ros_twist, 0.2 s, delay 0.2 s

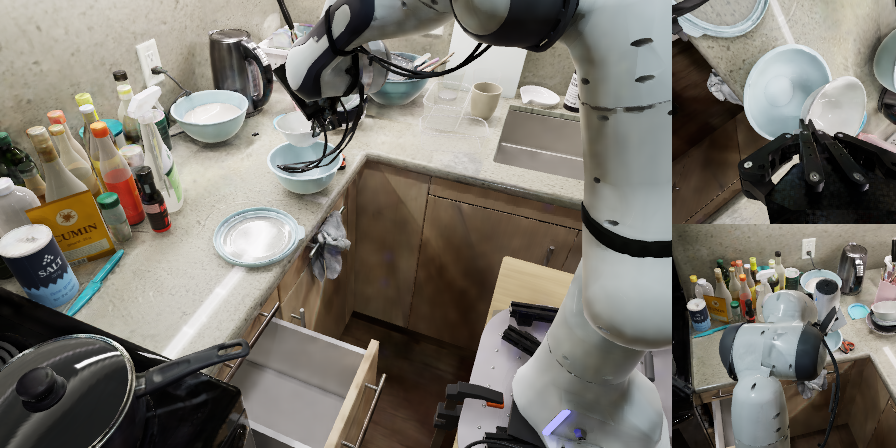R 606 -353 160, 33 -19 -92, 81 -44 38, 4. Camera 167 482 674, 32 -69 -65, -91 -42 0

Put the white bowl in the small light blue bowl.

twist: {linear: {x: 0.007, y: 0.025, z: 0.000}, angular: {x: 0.01, y: 0.00, z: 0.02}}
gripper: {position: 0.000}
